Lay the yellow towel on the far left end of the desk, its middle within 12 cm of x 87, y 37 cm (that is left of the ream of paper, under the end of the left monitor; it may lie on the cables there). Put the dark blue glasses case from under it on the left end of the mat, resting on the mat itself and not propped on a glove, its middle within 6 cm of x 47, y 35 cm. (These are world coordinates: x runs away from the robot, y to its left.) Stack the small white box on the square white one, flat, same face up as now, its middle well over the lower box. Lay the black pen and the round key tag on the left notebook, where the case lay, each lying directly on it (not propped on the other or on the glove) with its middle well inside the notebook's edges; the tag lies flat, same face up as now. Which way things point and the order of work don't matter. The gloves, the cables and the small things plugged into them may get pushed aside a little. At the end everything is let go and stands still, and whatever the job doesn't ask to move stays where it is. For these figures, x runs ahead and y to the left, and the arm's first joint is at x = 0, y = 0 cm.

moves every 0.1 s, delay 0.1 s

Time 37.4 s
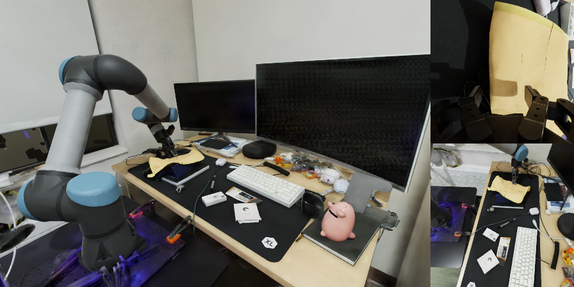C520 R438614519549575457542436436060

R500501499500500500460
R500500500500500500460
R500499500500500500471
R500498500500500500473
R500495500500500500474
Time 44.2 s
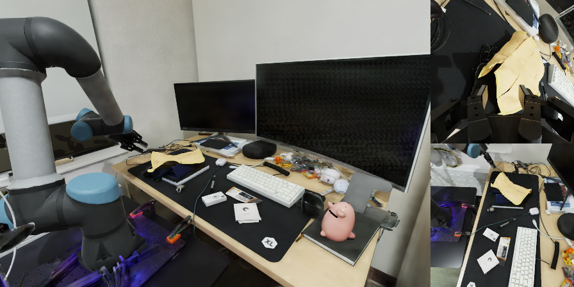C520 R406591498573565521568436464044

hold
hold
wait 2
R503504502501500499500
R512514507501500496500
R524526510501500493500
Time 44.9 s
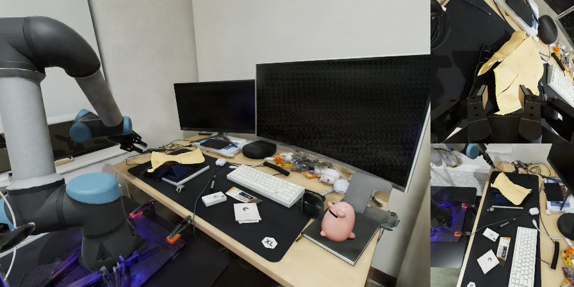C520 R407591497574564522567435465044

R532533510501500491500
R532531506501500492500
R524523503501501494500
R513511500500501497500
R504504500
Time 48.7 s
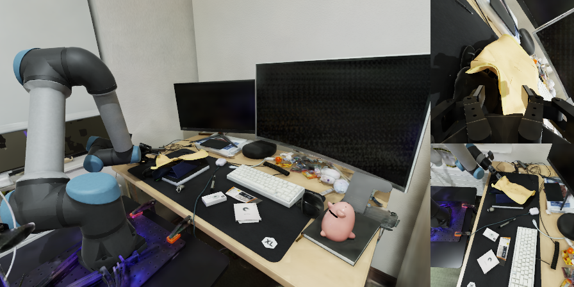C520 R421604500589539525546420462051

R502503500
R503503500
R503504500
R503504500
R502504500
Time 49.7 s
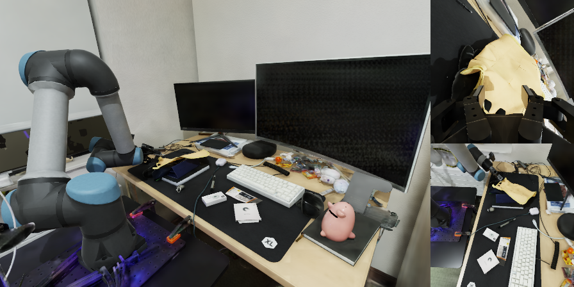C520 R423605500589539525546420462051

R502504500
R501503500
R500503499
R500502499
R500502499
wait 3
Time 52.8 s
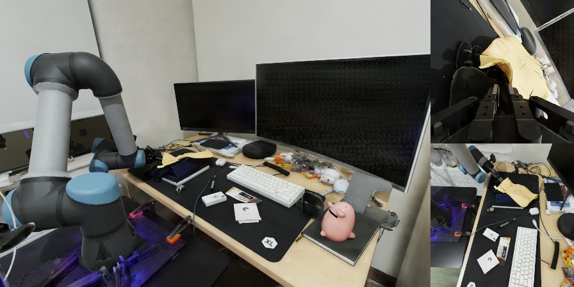C520 R425607500588539525546420463012

R502501501
R502499501
hold
R501497500
R500497500
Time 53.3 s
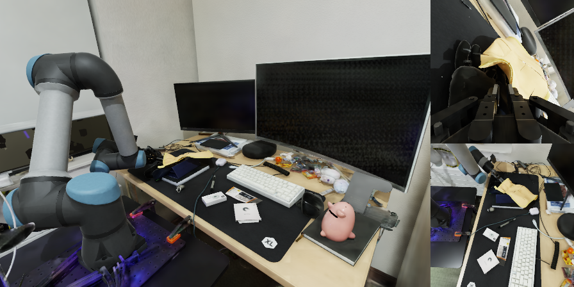C520 R426607500588539525547420463012

R500494500
R500493501
R500493501
R500496501
R500497501
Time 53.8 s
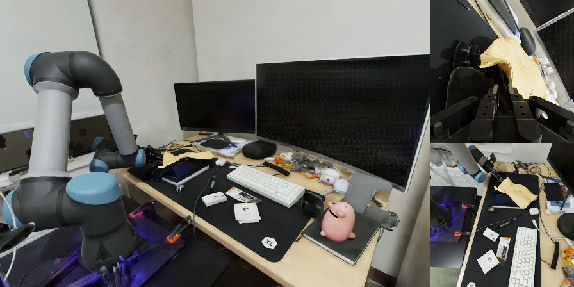C520 R426606500588540525546419463011

R500497501
R500497501
R500498501
hold
hold
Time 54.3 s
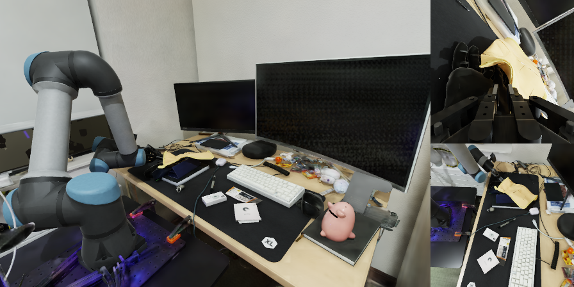C520 R426605500588539525547420463011

hold
hold
hold
R500500500500500500540
R499499499500500499540
R497498499500500499540
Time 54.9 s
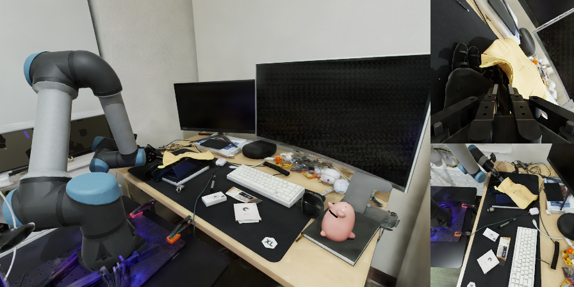C520 R426605500588539525546420463017

R495497498500500500539
R488489496500500500528
R481481494500500500516
R478464493
R480454494
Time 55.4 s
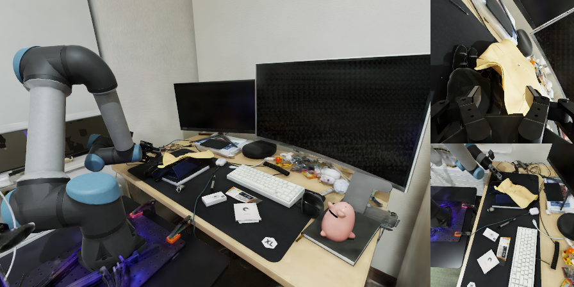C520 R422600499589539525546419463062

R488446496
R494446499
R499465500
R499484500
hold
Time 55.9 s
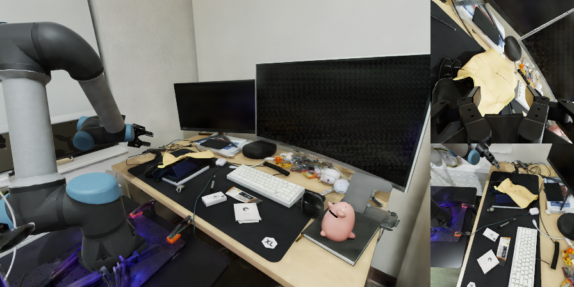C520 R418580498589539525546419463062

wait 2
R500502501
R501504505499501501500
R502507512499502502500
R503510519498504503500
R505513525498506503500
R508516529497508503500
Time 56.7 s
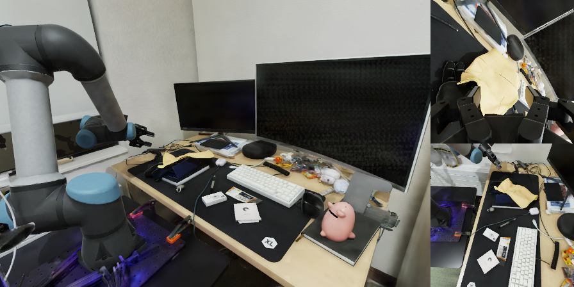C520 R418582503588541522547420462062

R510518532497509504500
R512520534496510504500
R514521535496512505500
R517523534496513504500
R520523532496515505500
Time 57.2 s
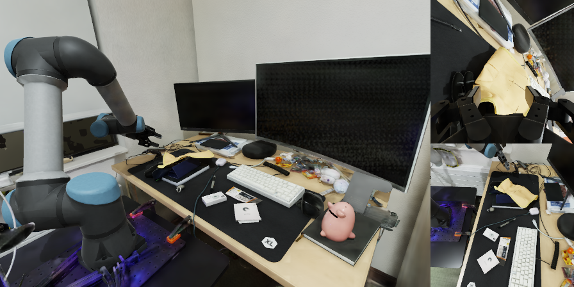C520 R423590517588547506545421459062

R522523529496515504500
R524522527495517504500
R524522523495517503500
R525520520495518502500
R526518515495518501500
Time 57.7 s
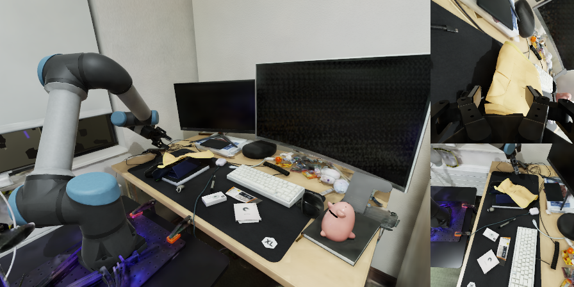C520 R433599530583552481539420454062

R526515511495518500500
R525513507495518500500
R524511504495517500500
R523509502495516499500
R521507499495515498500
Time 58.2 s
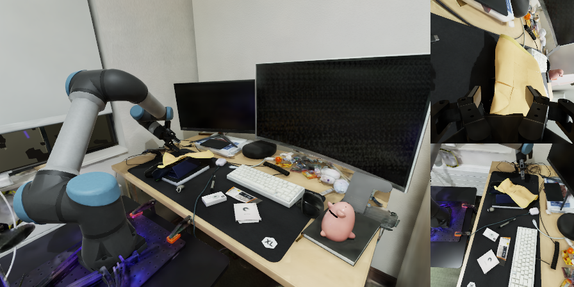C520 R444604534574549455526416452062

R519505498495514498500
R517504496496512498500
R515503496496510498500
R511502496497509498500
R508502497497507499500
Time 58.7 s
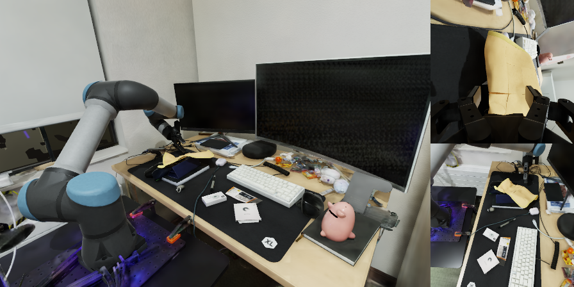C520 R452605532566543439514413454062

R505502498499504499500
R503503498
R502503499
R501502499
hold
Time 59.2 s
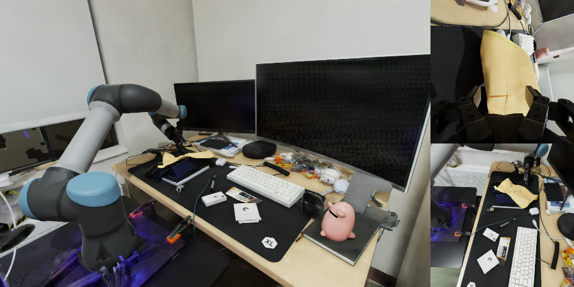C520 R453605532564542435511412454062

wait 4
R507509497498500500500
R519522490495500499500
R524528487494500499500
R516519491496500499500
R505507497
hold
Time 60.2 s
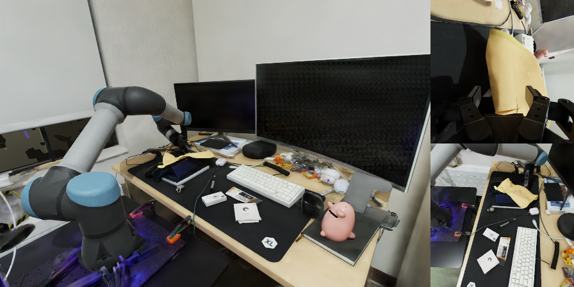C520 R460612528564538433510409459062

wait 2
R503502496
R506504493
R510503490
R511500490
R510498490
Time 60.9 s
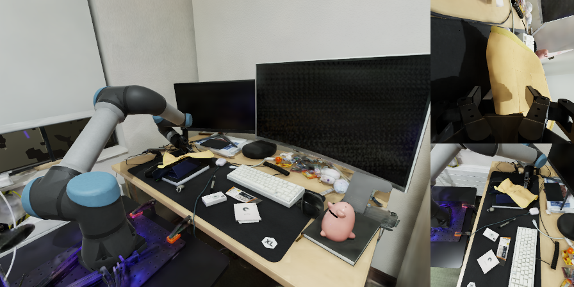C520 R462614526564537432510409460062

R509497491
R508497492
R508496492
R507496494
R505496496
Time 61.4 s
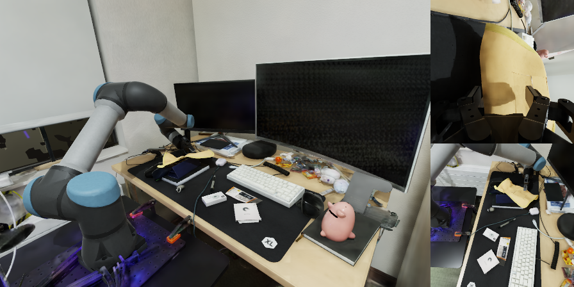C520 R466614521564537432510409460062

R503496498
R501491500495500499500
R501486502489500497500
R500482504485500496500
R499482504484500495500
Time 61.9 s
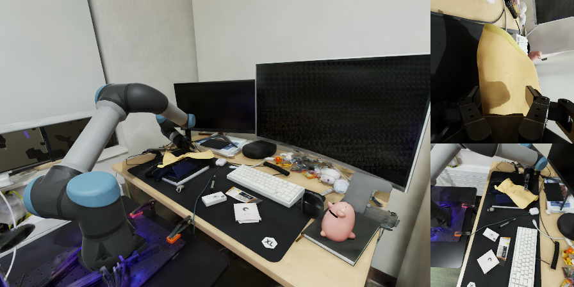C520 R467612521564532430509407465062

R499483504485500496500
R499485504486500496500
R499491502492500498500
R499496501497500499500
hold
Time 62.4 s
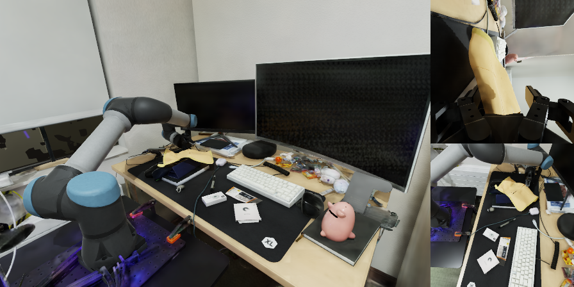C520 R467605522565512425503401487062

hold
hold
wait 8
R500500500500500500460
R500500500500500500460
R500500500500500500460
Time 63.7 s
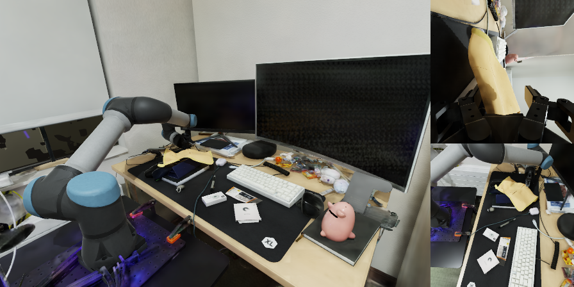C520 R467605522565512425504401487053

R500500500500500500460
R500500500500500500469
R500500500500500500481
R500500500500500500487
R500500500500500500488
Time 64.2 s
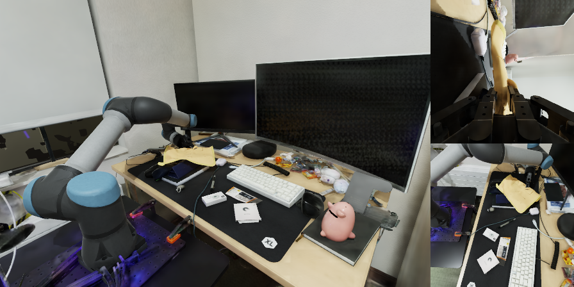C520 R467605522565512425504401487013

R500500500500500500488
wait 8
R499493501503500501490
R499486501506500501490
R496470501512499503490
R494460501516498504490
